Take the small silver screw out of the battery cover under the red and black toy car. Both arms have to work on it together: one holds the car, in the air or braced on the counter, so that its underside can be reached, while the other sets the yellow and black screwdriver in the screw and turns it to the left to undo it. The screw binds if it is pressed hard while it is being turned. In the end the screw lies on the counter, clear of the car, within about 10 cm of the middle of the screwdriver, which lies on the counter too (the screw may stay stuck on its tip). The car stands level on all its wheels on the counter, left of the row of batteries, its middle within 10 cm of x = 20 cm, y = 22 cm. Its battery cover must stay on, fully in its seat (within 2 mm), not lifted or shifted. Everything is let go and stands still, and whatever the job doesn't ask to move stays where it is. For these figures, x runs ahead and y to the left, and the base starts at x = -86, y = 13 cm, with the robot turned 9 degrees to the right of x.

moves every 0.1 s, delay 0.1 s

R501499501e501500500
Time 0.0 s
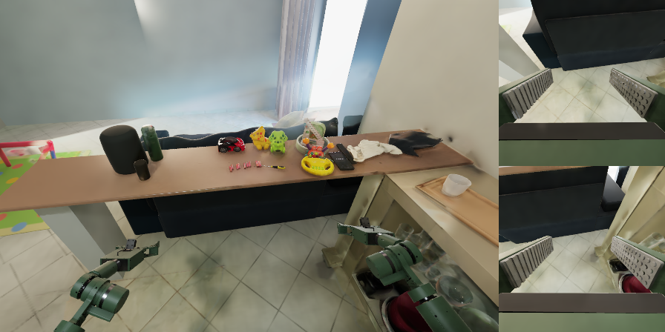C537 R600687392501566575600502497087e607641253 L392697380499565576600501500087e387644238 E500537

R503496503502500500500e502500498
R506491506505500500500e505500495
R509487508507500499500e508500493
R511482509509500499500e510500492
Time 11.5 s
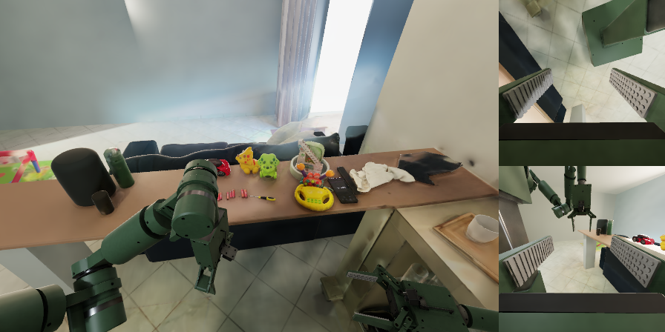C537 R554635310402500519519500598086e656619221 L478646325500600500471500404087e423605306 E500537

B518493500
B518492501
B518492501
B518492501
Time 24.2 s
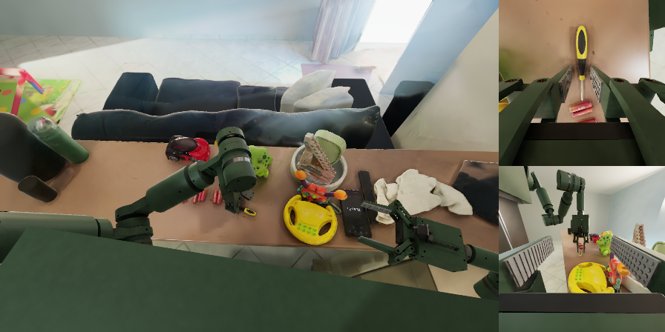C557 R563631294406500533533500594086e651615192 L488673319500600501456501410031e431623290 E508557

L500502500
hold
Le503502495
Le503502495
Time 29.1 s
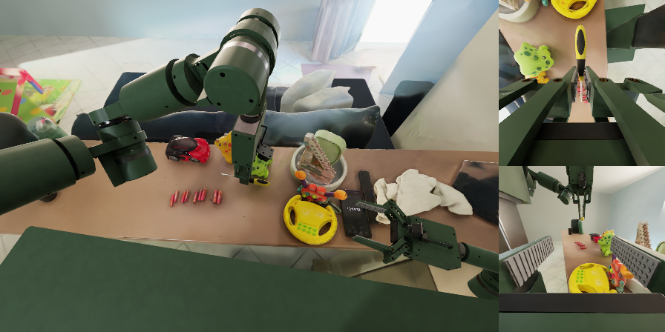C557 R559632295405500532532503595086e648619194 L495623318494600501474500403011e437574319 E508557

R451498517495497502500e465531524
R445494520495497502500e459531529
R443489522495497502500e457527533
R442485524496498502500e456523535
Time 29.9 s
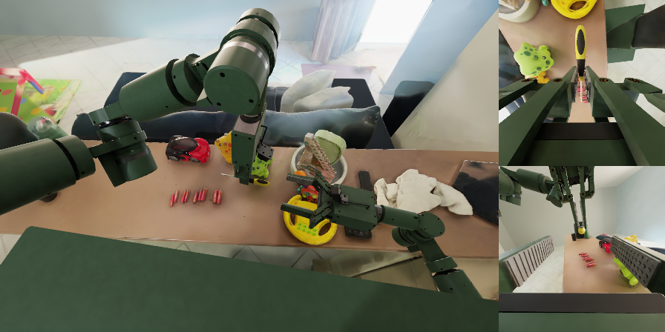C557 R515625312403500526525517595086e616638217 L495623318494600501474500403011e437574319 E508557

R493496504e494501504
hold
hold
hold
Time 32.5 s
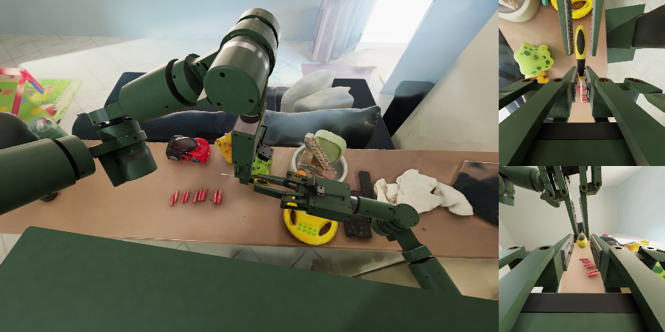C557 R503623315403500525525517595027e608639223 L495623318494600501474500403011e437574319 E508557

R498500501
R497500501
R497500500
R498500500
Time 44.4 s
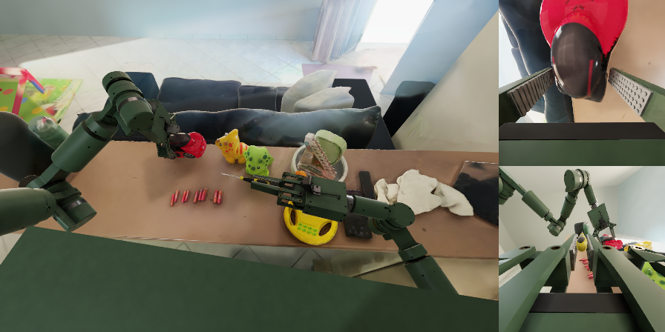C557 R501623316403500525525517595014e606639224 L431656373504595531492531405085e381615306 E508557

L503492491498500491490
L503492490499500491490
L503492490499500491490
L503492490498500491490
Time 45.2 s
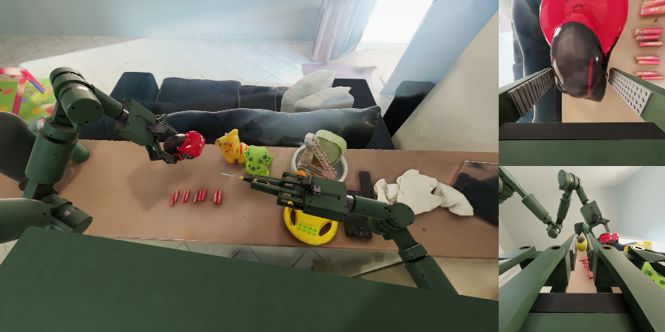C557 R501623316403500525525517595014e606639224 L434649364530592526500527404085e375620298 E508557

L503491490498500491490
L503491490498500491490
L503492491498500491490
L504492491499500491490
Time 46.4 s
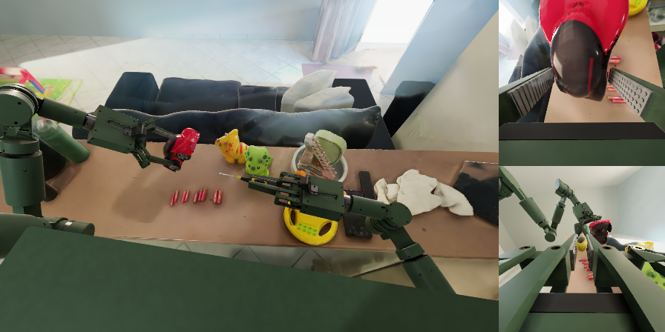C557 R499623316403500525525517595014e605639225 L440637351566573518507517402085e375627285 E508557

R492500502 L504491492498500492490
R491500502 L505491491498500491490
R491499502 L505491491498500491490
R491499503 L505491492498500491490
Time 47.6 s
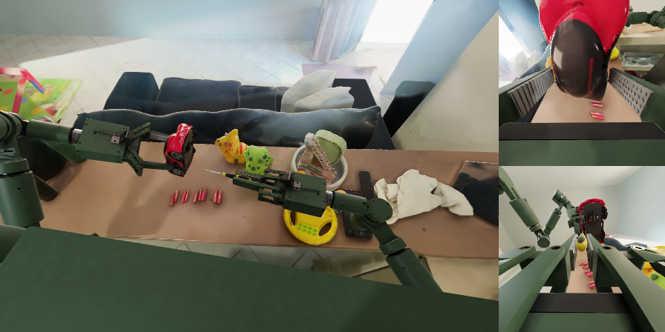C557 R489623319403500525525518595014e599639229 L447626340589545512510507401085e379633273 E508557

R495500501 L503494494499500494490
R495500501 L503495495499500495490
R495499501 L502496496499500495490
R497499501 L501497497499500496490
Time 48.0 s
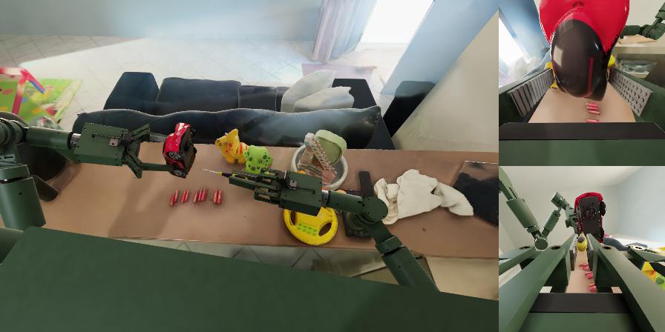C557 R486623319403500525525517595014e598639230 L448624338592537511510504401085e381635270 E508557

R497500501 L502497497499500497490
R497500501 L502496497499500497490
R497500501 L502497498500500497490
R497500501 L501497498500500497490
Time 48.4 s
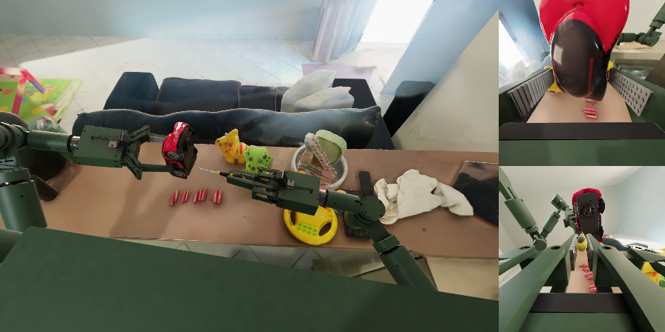C557 R485623320403500525525518595014e597639230 L449622336594533510510503401085e382635269 E508557

R497500500 L501497497
R498500500 L501498498499500498490
R498500501 L501498498
L501499498500500498490
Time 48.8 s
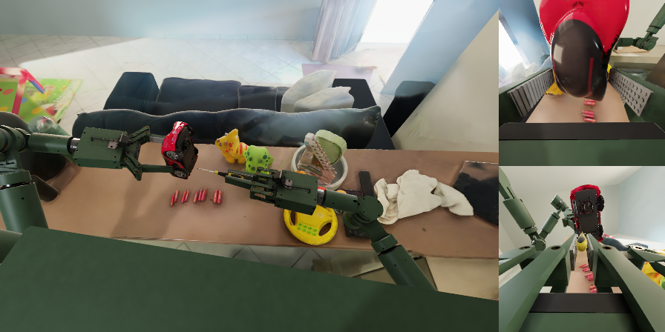C557 R484623320403500525525518595014e596639231 L449621335595529510510502400085e383636268 E508557

R499499500 L501499499
R498499500 L501499499499500498490
R498500501 L501498499
L500498499500499499490
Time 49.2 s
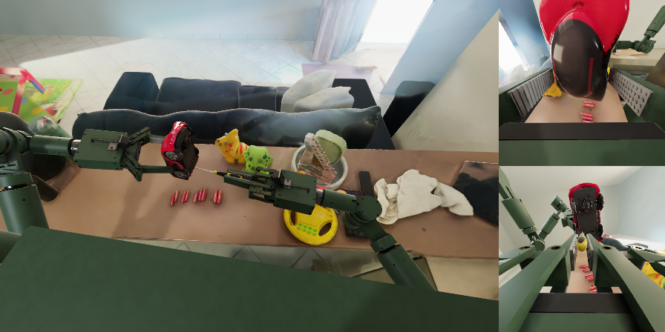C557 R483623320403500525525517595014e596639231 L450620335596527509509501400085e384636267 E508557

R499500500 L500498499500499498490
R498499500 L501499499
R498499501 L501499499500500499490
L501498498500500498490
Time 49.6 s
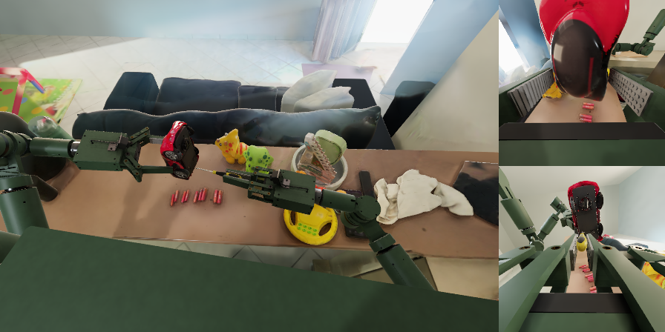C557 R482623320403500525525517595014e596639231 L450620334596525510510500400085e385637265 E508557

R499500500 L501498498
R498500500 L500499499499500499490
hold
hold
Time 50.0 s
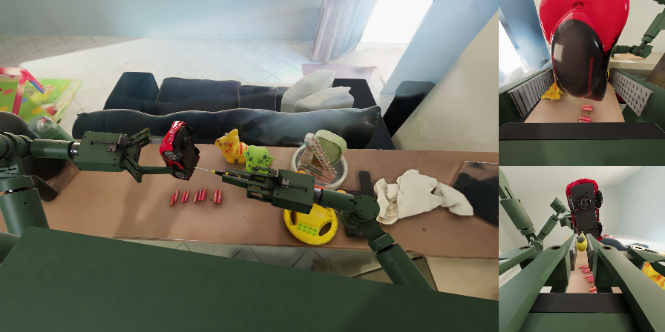C557 R482623321403500525525517595014e595639231 L451619333597523509510499400085e385637265 E508557

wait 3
R500500500492500502490
R500500500484500504490
R500500501467500508490
R499500501452500512490
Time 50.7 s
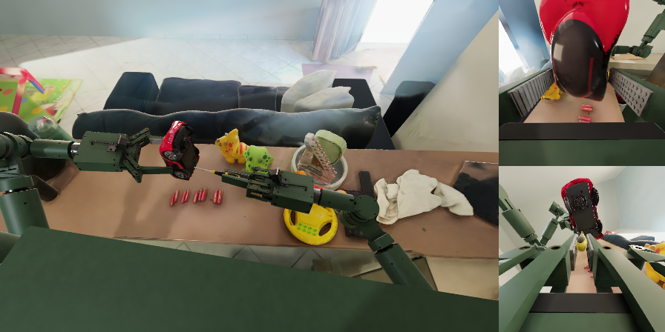C557 R482623321403500525523539589014e595638232 L451619333597523509510499400085e385637265 E508557

R499500500450500513490
R499500500451500513490
R499500500451500513490
R499500500450500513490
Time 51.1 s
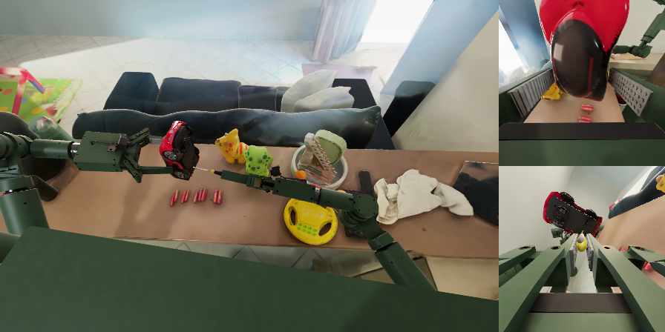C557 R481623321403500525509594534014e596638232 L451619333597523509510499400085e385637265 E508557

R499501501450500513490
R499501501451500513490
R499500500451500512490
R499500500450500512490
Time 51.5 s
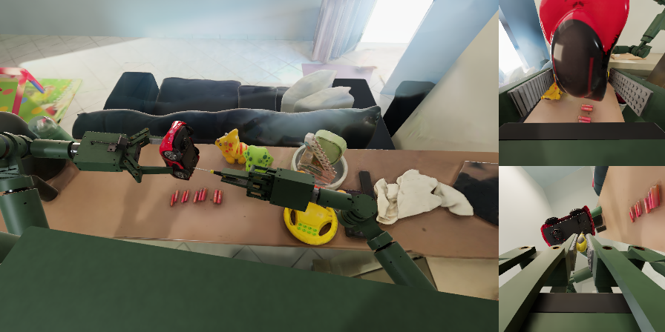C557 R481623321403500525489589456014e597638233 L451619333597523509510499400085e385637265 E508557

R499500500450500513490
R499500500450500513490
R500500500450500513490
R500500500451501513490
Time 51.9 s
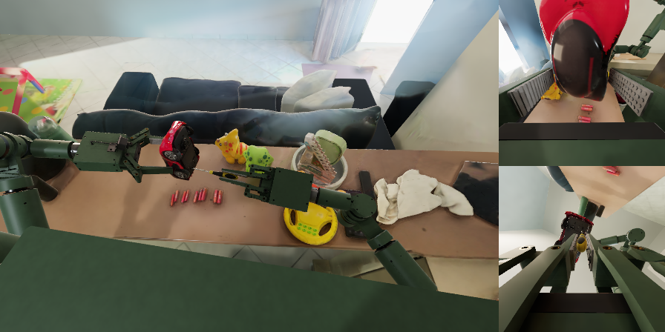C557 R480623321403500525476527407014e598638234 L451619333597523509510499400085e385637265 E508557

R499500501451500512490
R499500500450500513490
R499500500450500513490
R499501500451500513490
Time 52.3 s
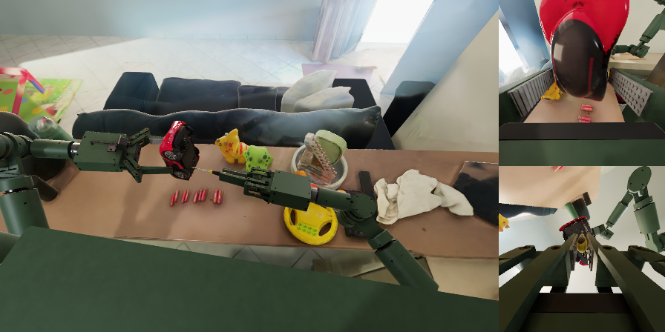C557 R480623322403500525479448418014e600638235 L451619333597523509510499400085e385637265 E508557

R499501501451500512490
R499500500450500513490
R500500500473500507490
R501505498496499499490e514495508
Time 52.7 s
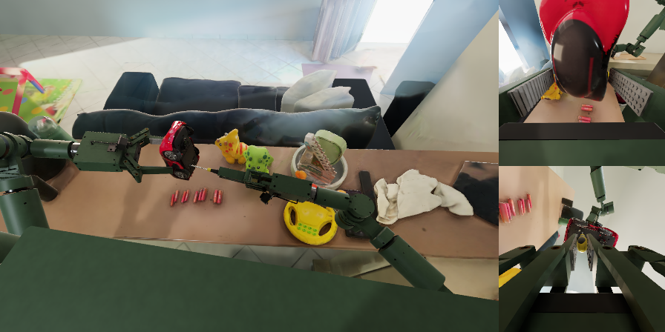C557 R480623322403499525494404474014e607636240 L451619333597523509510499400085e385637265 E508557

Re505498503
hold
hold
hold
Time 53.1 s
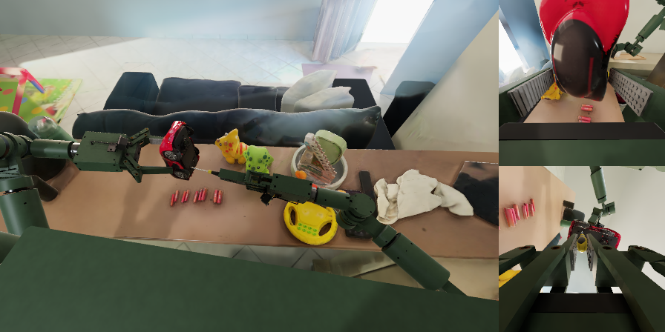C557 R480623322403501525493403475014e611635242 L451619333597523509510499400085e385637265 E508557

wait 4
R499501500
R499502501
hold
R499500500e510495509
R498500500e513493511
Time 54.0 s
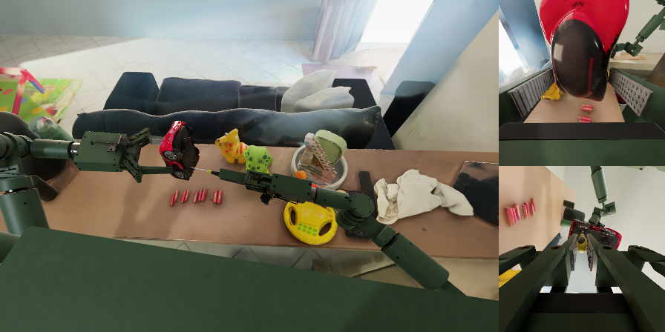C557 R479624322403500525493403475014e611635242 L451619333597523509510499400085e385637265 E508557

R498502500
hold
hold
Re507496506
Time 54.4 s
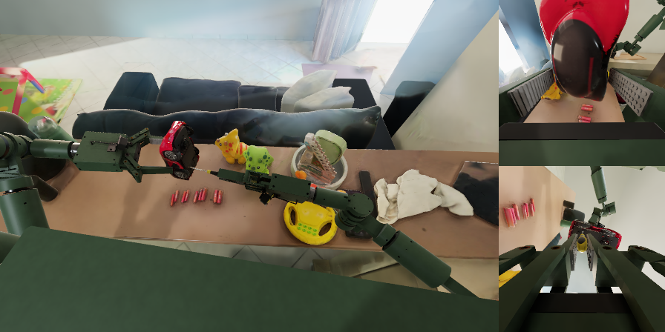C557 R479624322403501525493403475014e613633244 L450619333597523509510499400085e385637265 E508557

Re507496506
hold
hold
hold
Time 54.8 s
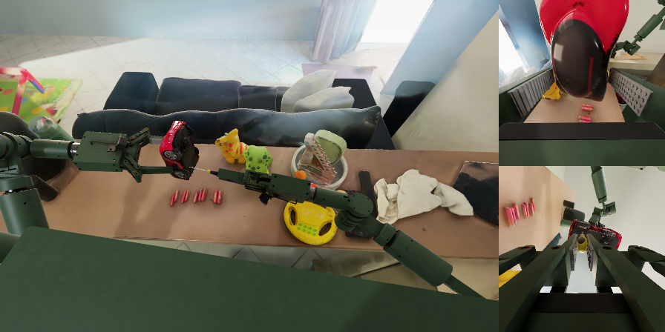C557 R479624322403501525493403475014e614633245 L450619334597523510510499401085e385637265 E508557

R500500501508500498490
R500499501516500496490
R500499500529500493490
R500499500541500490490
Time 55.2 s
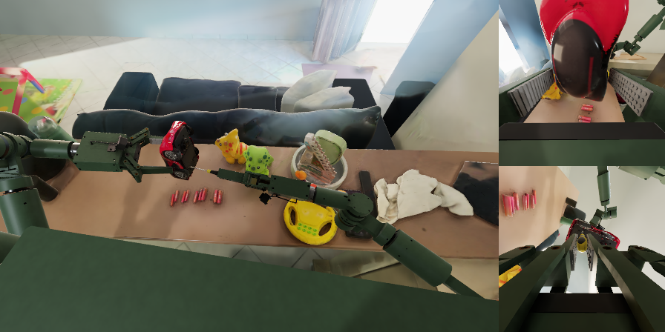C557 R479624322403500525488411456014e614633245 L450619334597523509510499400085e385637265 E508557

R500499501543500489490e496502497
R500499501543500489490e497501499
R500500500543500489490
R499499500542500489490
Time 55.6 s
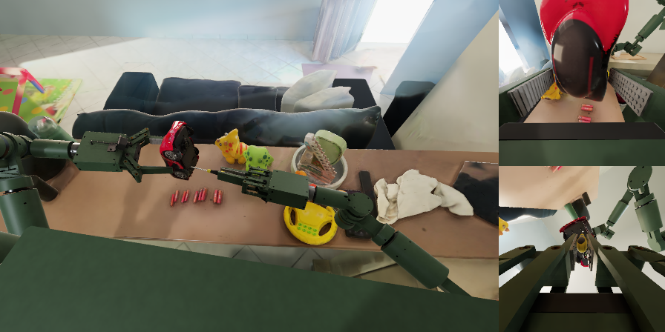C557 R479623323403500525477462411014e611634243 L450619334597523509510499400085e385637265 E508557

R499499500542500489490
R500499500542500489490
R500498500543500489490
R500498500542500490490
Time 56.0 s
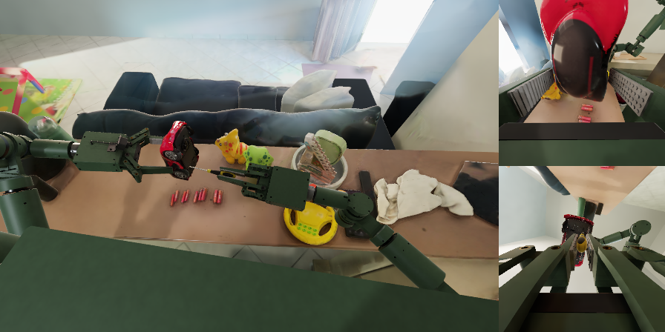C557 R479623322403501525476531408014e608636241 L450619334597523509510499400085e385637265 E508557

R500499500523500495490
R500500500504500499490
R500500500
hold
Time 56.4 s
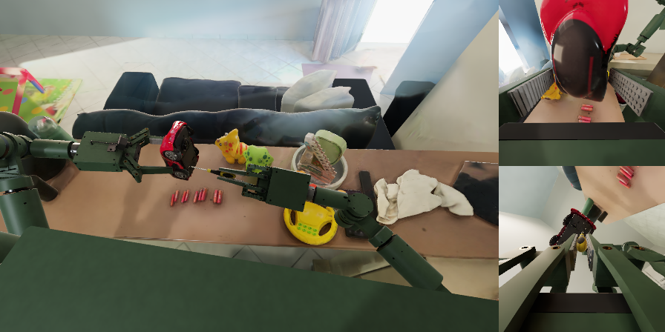C557 R479623322403500525479557421014e606636239 L450619333597523509510499400085e385637265 E508557

hold
hold
R499499499505500499490
R499499498511500497490
R499500497512500497490
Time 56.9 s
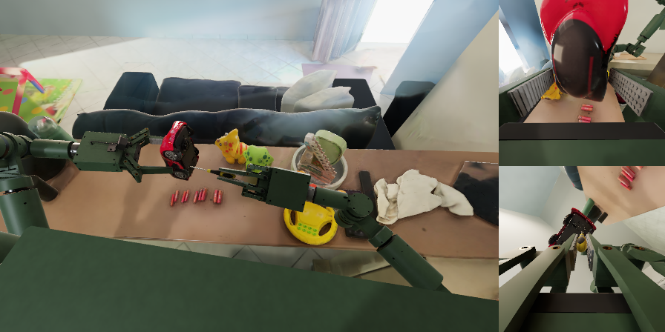C557 R479623322403500525480562424014e605636239 L450619333597523509510499400085e385637265 E508557

R500500498526500494490
R500500499540499490490
R500500500542500489490
R500500500542500489490
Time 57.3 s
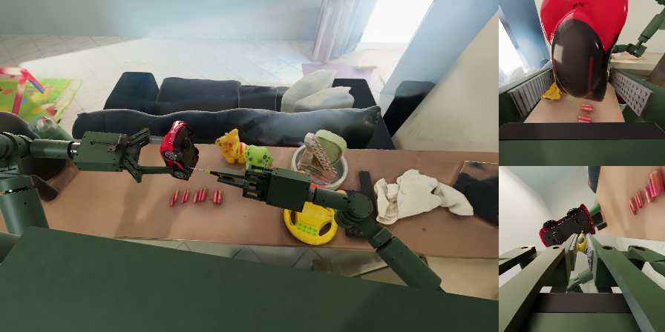C557 R479623321403500525490592462014e604637238 L450619333597523509510499400085e385637265 E508557

R499500499542500489490
R499500500542500489490
R500500500543500489490
R500500500543500489490
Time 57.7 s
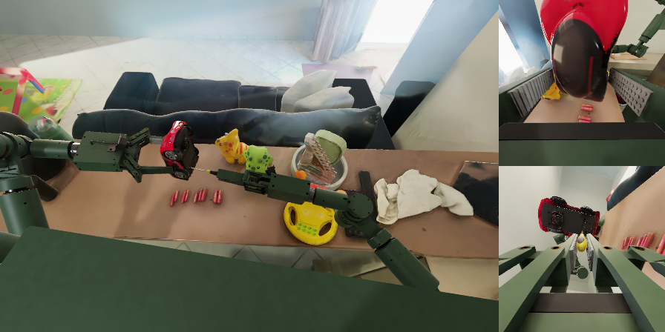C557 R478623321403500525508595529014e601637237 L450619334597523509510499400085e385637265 E508557

R500501499542500489490
R500500499543500489490
R500500500523500494490
hold
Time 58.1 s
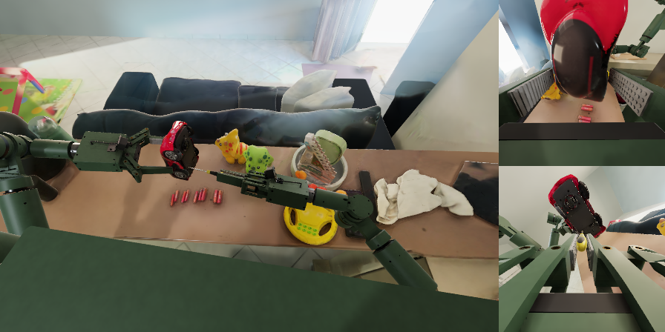C557 R478624321403500525521559578014e600638235 L450619334597523509510499400085e385637265 E508557

hold
hold
R500500501508500498490
R500500502516500496490
R500500501529500493490
